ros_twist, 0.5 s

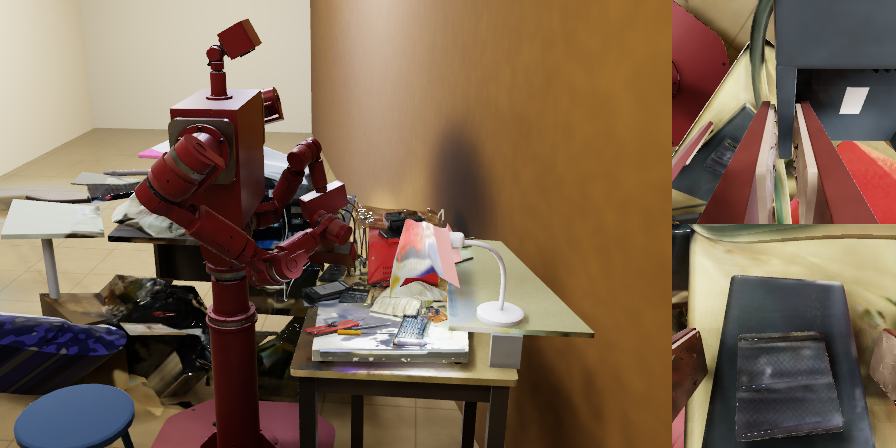R 275 209 18, 9 64 -77, 99 -15 -1, 74. L 251 286 110, 18 16 -97, 76 60 24, 6. Camera 476 -1777 890, -9 93 -34, 99 10 0

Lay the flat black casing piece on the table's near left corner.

right_twist: {linear: {x: -0.004, y: -0.016, z: 0.020}, angular: {x: 0.00, y: 0.00, z: 0.01}}
right_gripper: {position: 0.071}
left_twist: {linear: {x: 0.000, y: 0.000, z: 0.000}, angular: {x: 0.00, y: 0.00, z: 0.00}}
left_gripper: {position: 0.000}
